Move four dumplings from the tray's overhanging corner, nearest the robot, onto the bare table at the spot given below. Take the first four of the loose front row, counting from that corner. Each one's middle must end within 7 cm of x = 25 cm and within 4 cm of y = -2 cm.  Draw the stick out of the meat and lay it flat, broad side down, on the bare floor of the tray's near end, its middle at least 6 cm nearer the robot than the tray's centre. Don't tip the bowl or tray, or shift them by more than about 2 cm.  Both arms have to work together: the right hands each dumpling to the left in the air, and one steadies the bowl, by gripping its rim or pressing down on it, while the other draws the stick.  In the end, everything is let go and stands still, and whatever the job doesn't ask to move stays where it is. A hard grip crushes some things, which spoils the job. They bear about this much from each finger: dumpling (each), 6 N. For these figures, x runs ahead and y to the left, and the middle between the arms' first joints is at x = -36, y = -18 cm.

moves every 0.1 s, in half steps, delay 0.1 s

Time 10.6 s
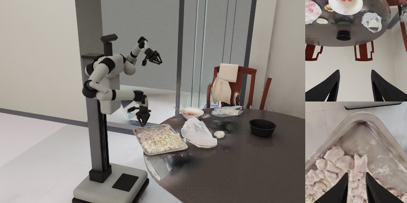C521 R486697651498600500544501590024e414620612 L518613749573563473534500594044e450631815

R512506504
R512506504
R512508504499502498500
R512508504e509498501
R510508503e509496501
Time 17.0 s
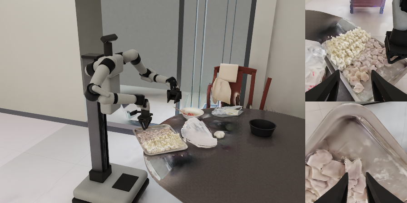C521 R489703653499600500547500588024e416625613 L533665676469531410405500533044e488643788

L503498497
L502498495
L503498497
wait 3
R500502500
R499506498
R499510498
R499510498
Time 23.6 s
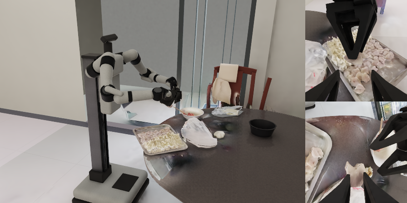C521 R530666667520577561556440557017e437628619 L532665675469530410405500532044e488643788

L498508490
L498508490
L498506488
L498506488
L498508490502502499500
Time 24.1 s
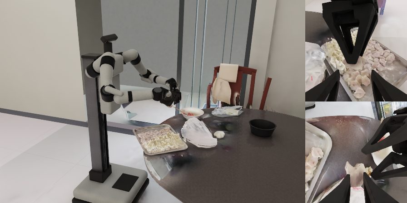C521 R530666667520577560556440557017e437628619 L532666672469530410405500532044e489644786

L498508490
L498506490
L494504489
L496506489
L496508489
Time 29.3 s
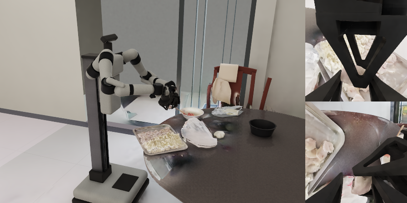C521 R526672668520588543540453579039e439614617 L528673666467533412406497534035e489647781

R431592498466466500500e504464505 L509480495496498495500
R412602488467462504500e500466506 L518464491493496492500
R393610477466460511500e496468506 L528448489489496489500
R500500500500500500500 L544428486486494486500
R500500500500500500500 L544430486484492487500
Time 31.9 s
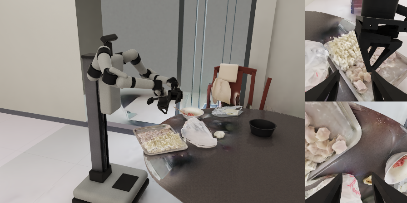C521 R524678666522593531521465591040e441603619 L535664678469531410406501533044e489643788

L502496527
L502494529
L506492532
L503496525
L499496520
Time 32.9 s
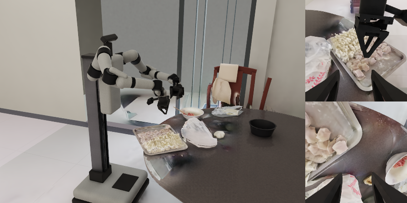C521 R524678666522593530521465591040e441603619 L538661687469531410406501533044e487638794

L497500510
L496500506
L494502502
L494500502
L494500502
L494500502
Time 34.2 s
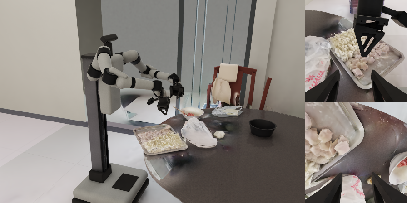C521 R524681664521594526533468589040e441603619 L538661689468531410406500533044e487637795

R508516503493534511500
R508514505495532510500
R505516509496532512500
R505518509496532512500
R504518511495530510500
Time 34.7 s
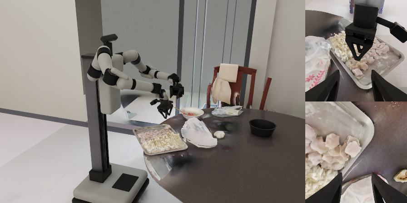C521 R526686662517598513563479575040e442605620 L538661689468531410406500533044e487637795

R501510515498518507500
R499510513500516506500
R501512508499522509500
R500512511499520509500
R501512513498518507500
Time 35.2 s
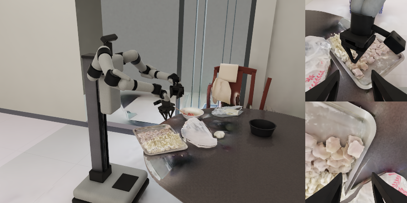C521 R527689662513599508577485562040e444607621 L538661689468531410406500533044e487637795

R501512508498518507500
R501512508499518509500e508520505
R500510511500514506500e508520503
R502508510500514504500
R507502506500514504500
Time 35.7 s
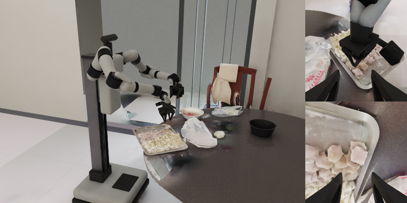C521 R526694662507600503587492549040e447610623 L538661689468531410406500533044e487637795

R506502511500512504500
R505502509500512504500
R503506503500514504500
R501506504501510504500
R501504504500510504500
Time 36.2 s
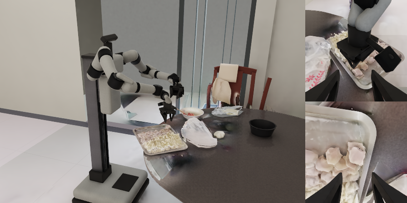C521 R527695663504600502591495541040e449612624 L538661689468531410406500533044e487637795

R503506501500514504500
R504506505500514504500
R502508506500514504500
R502506506500512504500
R501504504500510504500
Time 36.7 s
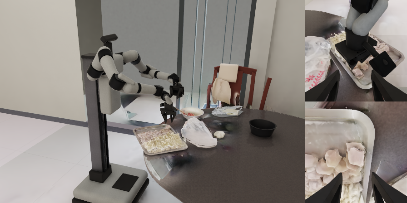C521 R528696662501600499595499531040e450613625 L538661689468531410406500533044e487637795

R501502504501506504500
R502500506
R500500504
R500498504
R500498506
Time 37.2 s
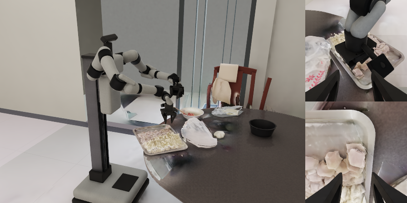C521 R528697662499600499596501528040e451614626 L538661689468531410406500533044e487637795

R502498506
R501496504
hold
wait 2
R500502500497500499486
R499506503495500498486
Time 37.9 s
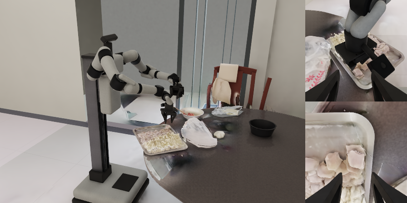C521 R528697663499600500596501528032e451614626 L538661689468531410406500533044e487637795

R499510503493500498494
R497510508493498498500
R497510508495498498500
R498510505495498498500
R497508508495498498500
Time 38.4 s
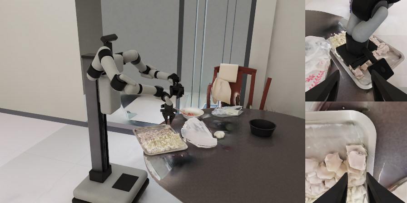C521 R528699662500600495596501527025e452615627 L538661689468531410406500533044e487637795

R497510510495498498500
R497510508493498498500
R498508507492498497500
R497510508495498498500
R498506507497498497500
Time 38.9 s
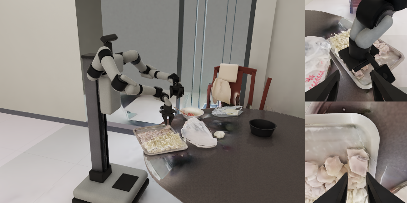C521 R527701663501599490596502526025e453615628 L538661689468531410406500533044e487637795

R500506506495498498500
R500510504495498498500
R500510504495498498500
R500510500492500497500
R499512498492500497500
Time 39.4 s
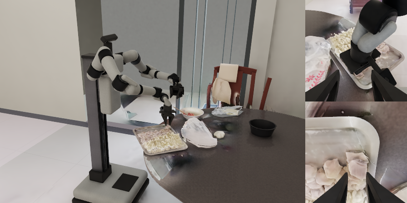C521 R527703664502599486596502526025e454616629 L538661689468531410406500533044e487637795

R502512499495498498500
R503512497495498498500
R500510496495500498500
R500506500
hold
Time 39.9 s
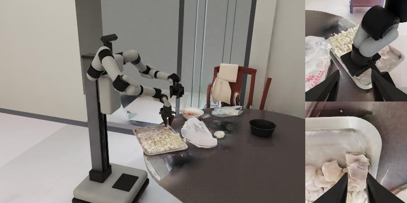C521 R527704664503598482596501526025e455617630 L538661689468531410406500533044e487637795

hold
R501504497
R501504497
hold
hold
hold
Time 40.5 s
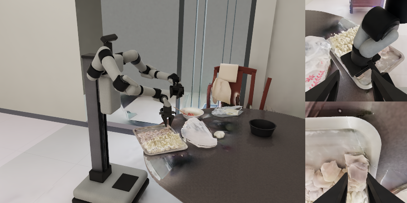C521 R527704664504598482596501527025e455617630 L538661689468531410406500533044e487637795

hold
R499500498500500500491
R500500500500500500491
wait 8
R500480500
R500460500500498500500
R501448504512486493500
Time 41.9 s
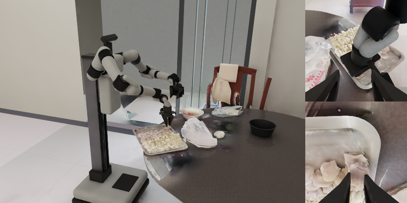C521 R528702665505598482596500528018e453615629 L538661689468531410406500533044e487637795

R501446502524478489500
R503448490529478487500
R503450492528478489500
R504448500529476487500
R504450505529474487500
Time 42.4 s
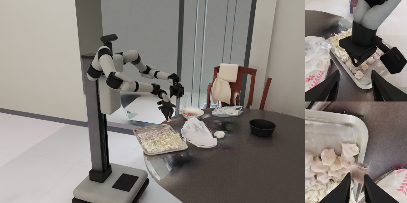C521 R529689665516598507587482545018e445609622 L538661689468531410406500533044e487637795

R503450503529474487500
R501452502530476489500
R502452499528478489500
R504454494528478489500
R504452499530476489500
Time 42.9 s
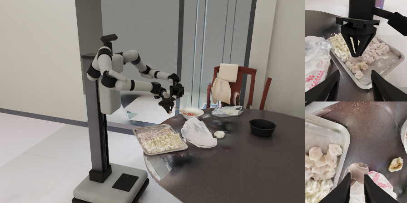C521 R530676668521590537572460557018e440607618 L538661689468531410406500533044e487637795

R504452499529476487500
R504452500527476487500
R503452503528476489500
R503470503519486493500e507522502
R502488510507494497500e502516499
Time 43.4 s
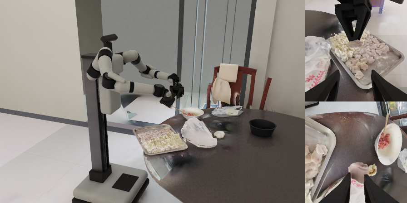C521 R531666665521578559557441557018e440609618 L538661689468531410406500533044e487637795

R497500508
R497496508
R496494506
R496494506
R498494505
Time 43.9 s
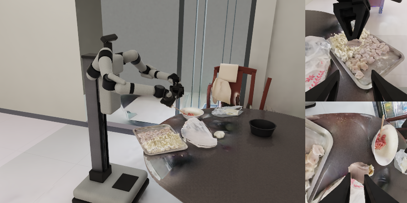C521 R531666666520578560557441557018e440611618 L538661689468531410406500533044e487637795

hold
hold
hold
L496506484
L492510469501498502500
L490510457
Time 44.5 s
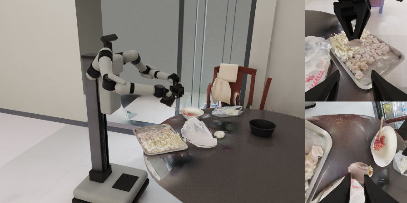C521 R531666667520577560556441558017e440611618 L537662687468530410406500533044e487638794

L491510459
L495504465
L498502473
L498504477
L501506480
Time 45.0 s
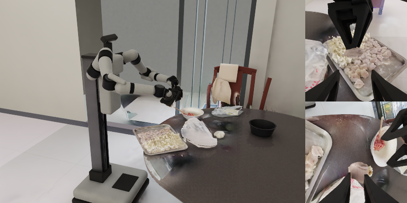C521 R531666667520577560556441558017e440611618 L534663679468530410406500534044e488641790

L503506484
L501506485
L501504487
L501504485
L503504486
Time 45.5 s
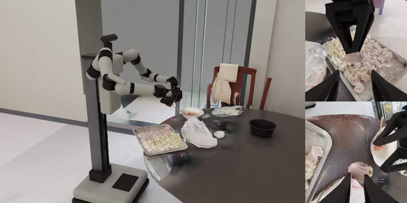C521 R531666667520577560556441558017e440611618 L533664676468530410406500534044e489642788

L503504490
L505504496
L506504498
L506502498
L503502497
L503502497
L503502497
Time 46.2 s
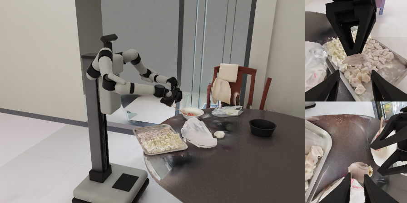C521 R531666667520577560556441558017e440611618 L533664675468530410406500533044e489643787

hold
hold
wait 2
L499502496
L497504493
L496504489
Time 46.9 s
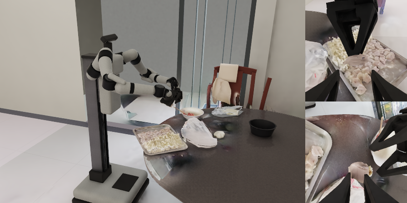C521 R531666667520577560556441558017e440611618 L534665674469530410406500533044e489643786

L498504488
L498504488
L498504490
L498502490498498501500
L498502490
